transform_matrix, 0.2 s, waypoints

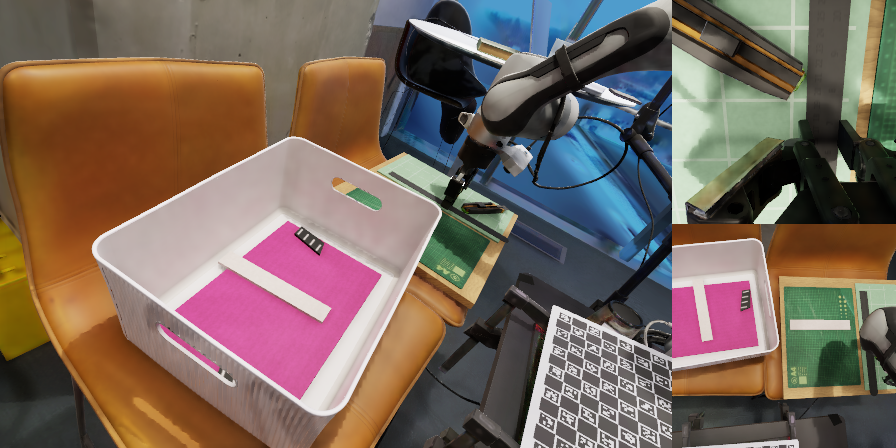R 557 -372 37, -1 2 -100, -1 100 2, 26. Camera 455 442 440, 33 -73 -60, -77 -57 27
matrix: -1.000 -0.015 -0.010 0.557 -0.015 1.000 0.023 -0.372 0.010 0.023 -1.000 0.037; gripper: 0.026

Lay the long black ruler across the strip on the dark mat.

matrix: -1.000 -0.017 -0.009 0.576 -0.017 1.000 0.022 -0.339 0.008 0.022 -1.000 0.069; gripper: 0.000
